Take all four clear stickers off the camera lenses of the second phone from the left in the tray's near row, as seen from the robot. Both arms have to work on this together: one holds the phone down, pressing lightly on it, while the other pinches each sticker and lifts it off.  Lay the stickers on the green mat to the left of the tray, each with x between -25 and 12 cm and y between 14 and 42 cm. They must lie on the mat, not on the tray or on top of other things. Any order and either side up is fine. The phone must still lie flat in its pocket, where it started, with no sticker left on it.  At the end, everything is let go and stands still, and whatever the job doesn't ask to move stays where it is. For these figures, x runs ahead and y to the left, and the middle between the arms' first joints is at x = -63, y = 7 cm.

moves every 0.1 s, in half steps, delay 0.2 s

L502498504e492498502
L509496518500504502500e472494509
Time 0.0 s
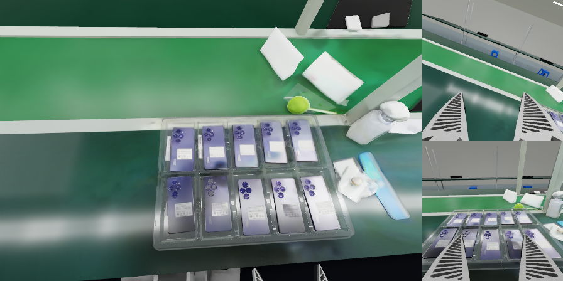C565 R537607233496537593600503504118e580554079 L386568221493536593592466520119e394589084

L520492539500510504500e445486521
L529494556500514506500e420478532
L541498566500516508500e408468543
L556508573497518512500e399456555
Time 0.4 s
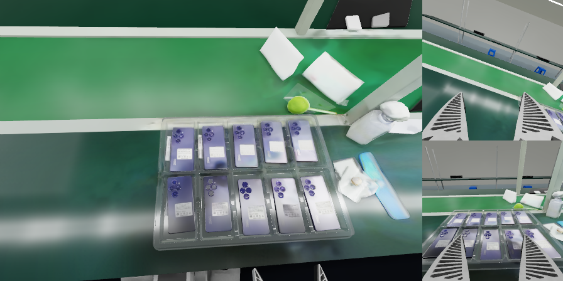C565 R537607233496537593600503504118e580554079 L388568225496536593593467516119e389588086

L566524576493520514500e392442566
L572542570489520517500e396430577
L573560562487518519500e406424581
L566572549487516523500e422422582
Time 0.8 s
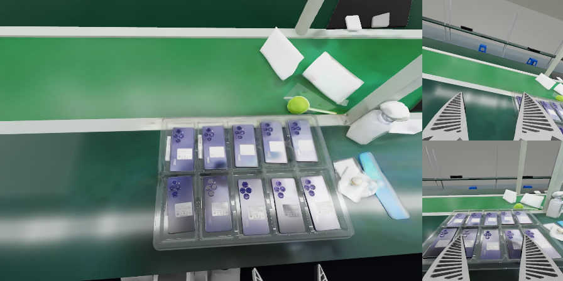C565 R537607233496537593600503504118e580554079 L402572241507540592597474504119e368579098

L554580537487514523500e438424577
L543580526489512523500e454432570
L529572518491510522500e467442558
L518556509493508518500e478454543
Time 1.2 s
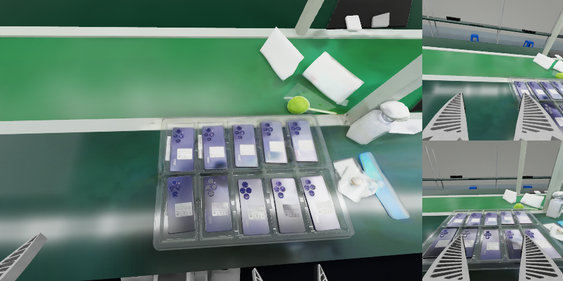C565 R537607233496537593600503504118e580554079 L415588249511550586599488494119e354565113

L506532506497504510500e489470525
L500510504e495486510
L500504500
hold
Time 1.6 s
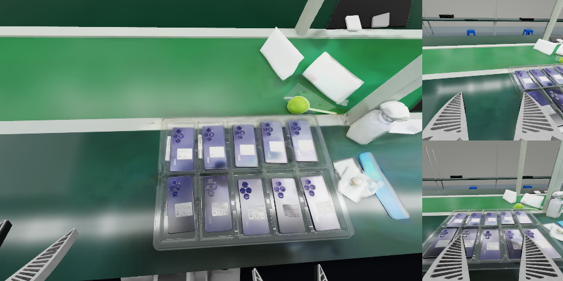C565 R537607233496537593600503504118e580554079 L419598251510554583599497490119e350557121

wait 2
L498502504e500498506
L500508508498500498500e499504510
L503516512494498496500e501514518
L507522518492498492500e505522526
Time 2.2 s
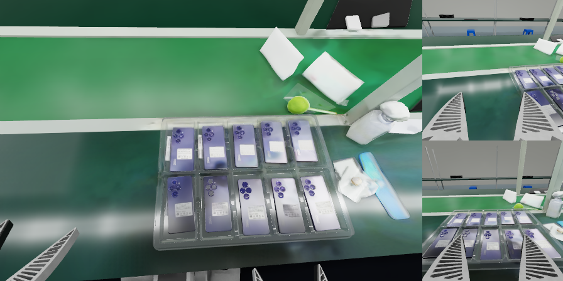C565 R537607233496537593600503504118e580554079 L419599251510555583599497490119e350557122

L513524529493500490500e506528530
L520532533491502485500e508532538
L530532538489502485500e511534549
L542534538487504483500e513536563
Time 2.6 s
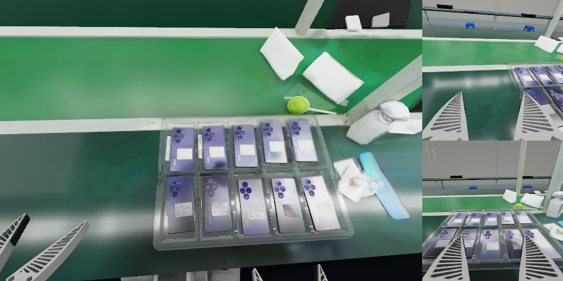C565 R537607233496537593600503504118e580554079 L421605255513559580599490491119e351561128

L554526545489506483500e516532571
L568526546487510485500e520528581
L578522546487514487500e521522591
L584516546489516489500e525512597
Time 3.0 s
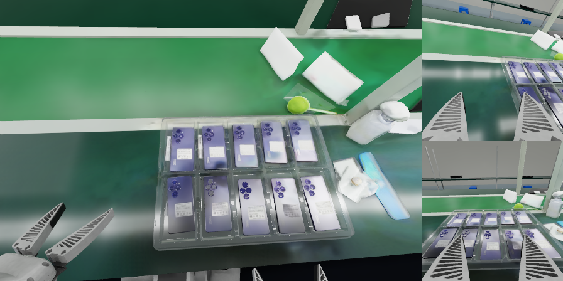C565 R537607233496537593600503504118e580554079 L428614260521564574597480490119e353567138

L592514541486518491500e527502602
L592510535486520495500e530490608
L586504535488520499500e532478608
L581502530490520503500e533466604
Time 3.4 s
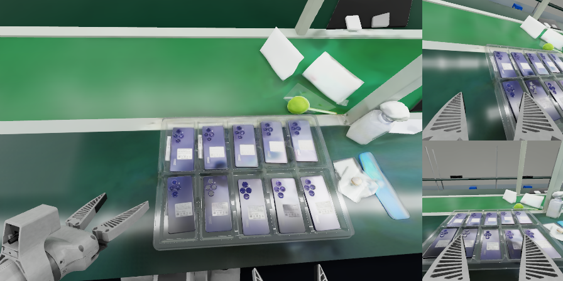C565 R537607233496537593600503504118e580554079 L446622266533571562594471482119e358571156

L569500528492520508500e535454600
L555498525491520512500e535446594
L541496524493518514500e536440586
L525492525495516516500e536434578
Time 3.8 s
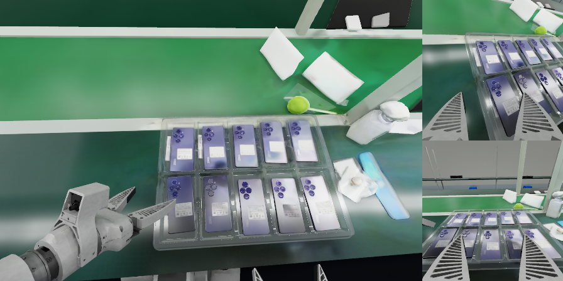C565 R537607233496537593600503504118e580554079 L463629269539579547592472471119e365564178

L511492525495514518500e533434566
L499490526497512518500e531434558
L491488526497508518500e528438546
L485486523499506516500e524444535
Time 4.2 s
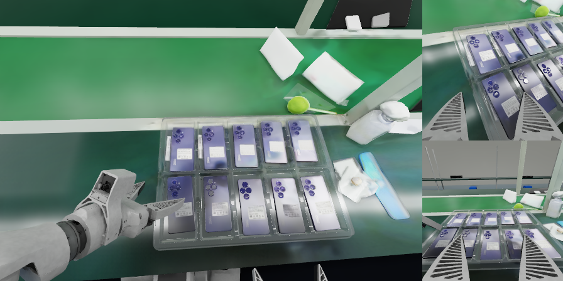C565 R537607233496537593600503504118e580554079 L467632272533586539591481463119e372553192

L485486521499504512500e519454527
L487488515500504508500e513466519
L496490508e509478511
L500494502e506490506
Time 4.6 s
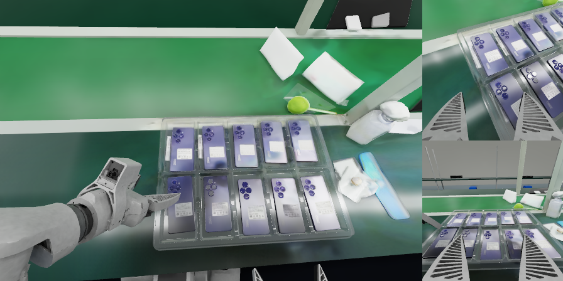C565 R537607233496537593600503504118e580554079 L463631276525590536591490460119e376543199

L502496498
hold
hold
hold
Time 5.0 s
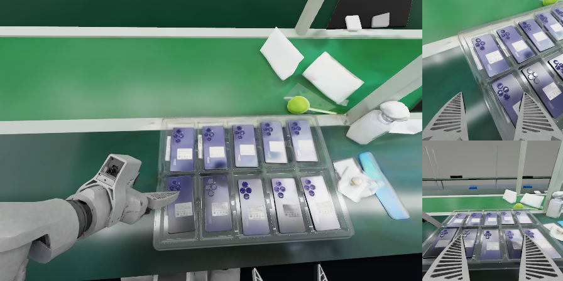C565 R537607233496537593600503504118e580554079 L463631277525590536591491459119e376541200

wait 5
L514500497e510496509
L549504489496504498500e527488519
L595502481494508494500e550478535
L629500475492510492500e572464546
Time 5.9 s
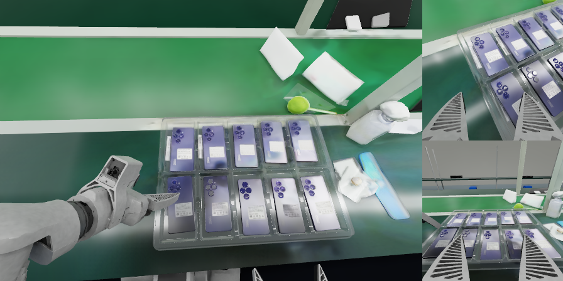C565 R537607233496537593600503504118e580554079 L464631275525590535591491458119e378540201

L644500469492512494500e590450549
L638502473496512498500e604438545
L619504484500510502500e610430538
L592504503506506506500e613424526
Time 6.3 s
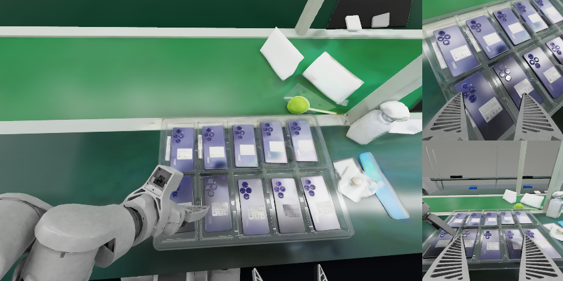C565 R537607233496537593600503504118e580554079 L484635268529592527587486454119e389535208

L565502525512504509500e609424514
L540498544515502511500e600430501
L521490555518500509500e584442494
L511484553516500507500e565456491
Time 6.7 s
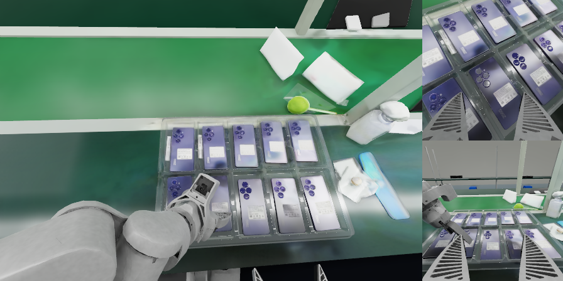C565 R537607233496537593600503504118e580554079 L500640265526593525586490449119e411522213

L508484540512500505500e540472492
L509488520508500502500e520488497
L508494506
L506498502
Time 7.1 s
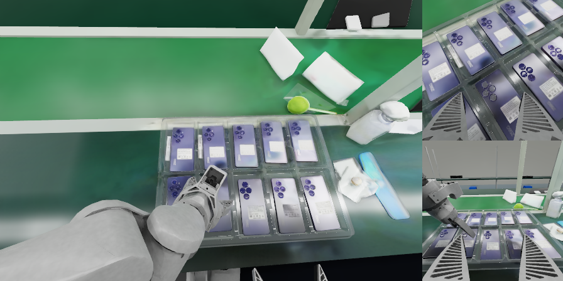C565 R537607233496537593600503504118e580554079 L501639274520592534586500449119e423513212

L504498502
L504498502
L502500502
L502500502
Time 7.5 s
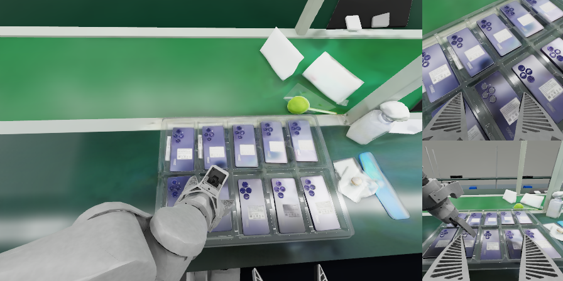C565 R537607233496537593600503504118e580554079 L502639275520592535586501449119e424512212

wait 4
R500504502e498506502
R496516508498498498500e494522504
R489534517496494496500e487544511
R484548529496492496500e483566519
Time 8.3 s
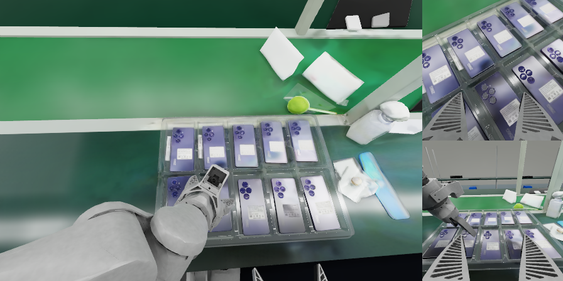C565 R537607233496537593600503504118e580554079 L502639275520591535586501449119e424512212

R478558539496492496500e476582529
R469562548494490496500e472594541
R461562558494486496500e469600554
R451560564494484498500e466600566
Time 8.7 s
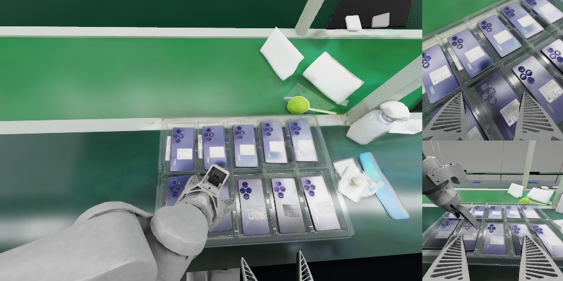C565 R533619237491542590600500510118e576568084 L502639275520591535586501449119e424512212

R443556565492484498500e466596576
R434548567492482498500e465590586
R433538565494482498500e467578588
R437528559494484500500e472564585
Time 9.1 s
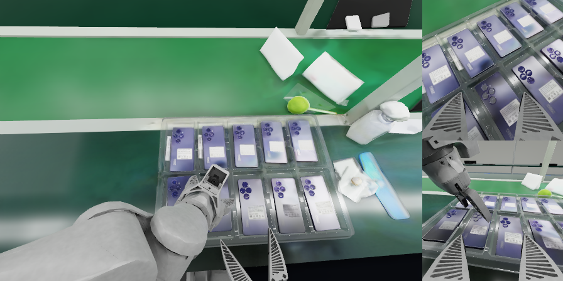C565 R521634247481549585598500521118e570586096 L502639275520591535586501449119e424512212

R443518549496486500500e476548575
R454510538496488500500e481534559
R475504525498492498500e488520539
R489500513e493510518
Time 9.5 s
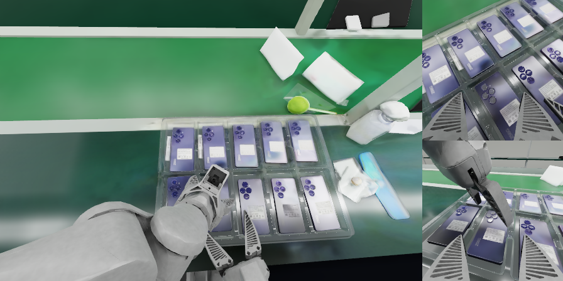C565 R509640257472553580595501532118e564597110 L502639275520591535586501449119e424512212

R496500504
hold
hold
hold
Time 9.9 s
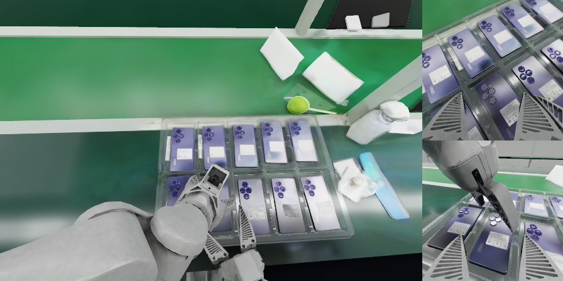C565 R506640259470553579594501534118e563600114 L502639275520591535586501449119e424512212

R500502500500500500460 L500502500500500500460
R500504500500500500460 L500504500500500500460
R500506500500500500460 L500504500500500500460
R500504500500500500460 L500504500500500500460
R500504500500500500460 L500502502500500500460
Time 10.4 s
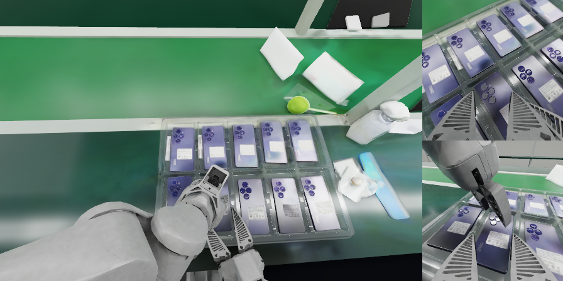C565 R506641259471553579594501534071e563600114 L502639275520592535586501449071e424513212

R500504500500500500460 L500502502500500500475
R500504502500500500473 L498504502500500500490
R500504502502500500492 L498504500
R500502502 L498504502
